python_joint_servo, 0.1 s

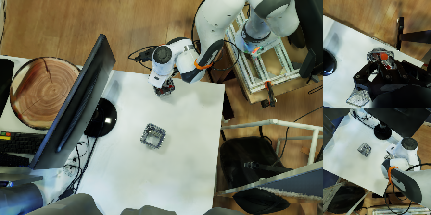R joints 11 15 -4 -142 2 156 -82, 462 53 116, -3 0 -100, -100 3 3, 35. Camera 602 420 1529, -6 -17 -98, -94 33 0
arm.servo_j([0.184, 0.256, -0.063, -2.486, 0.032, 2.726, -1.438])
arm.gripper.move(0.035)

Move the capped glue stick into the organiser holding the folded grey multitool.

arm.servo_j([0.174, 0.289, -0.061, -2.486, 0.038, 2.780, -1.461])
